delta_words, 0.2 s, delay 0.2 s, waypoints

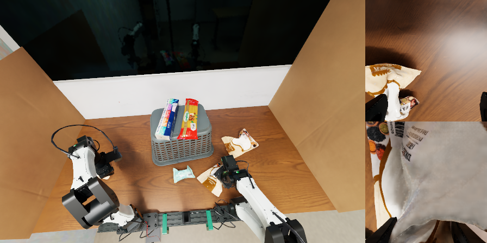R 192 841 261, -17 94 29, 62 34 -71, 46. L -426 730 277, -4 100 7, 63 8 -77, 75. Camera 894, -2 77 63, 100 3 0

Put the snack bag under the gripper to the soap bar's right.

R left 2 up 4 away 3 tipaway 2 cw 1 tipleft 1 close 3 L left 60 down 5 away 6 cw 1 tipright 1 close 1
